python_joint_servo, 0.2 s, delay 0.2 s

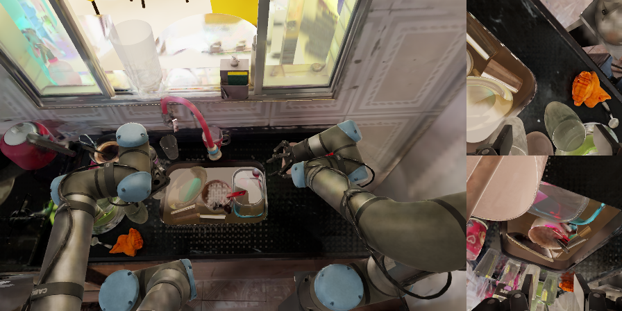R joints -80 -92 -131 -37 138 85, 415 -165 280, -2 74 -68, -94 -24 -23, 48. L joints -78 -64 -127 -82 99 146, 292 270 316, -12 12 -98, -70 70 17, 88. Camera -115 -31 1179, 55 1 -84, -2 -100 -2
right.servo_j([-1.388, -1.604, -2.282, -0.638, 2.410, 1.489])
right.gripper.move(0.048)
left.servo_j([-1.367, -1.121, -2.220, -1.440, 1.720, 2.555])
left.gripper.move(0.088)

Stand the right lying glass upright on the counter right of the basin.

right.servo_j([-0.963, -1.692, -2.406, -0.321, 2.102, 1.225])
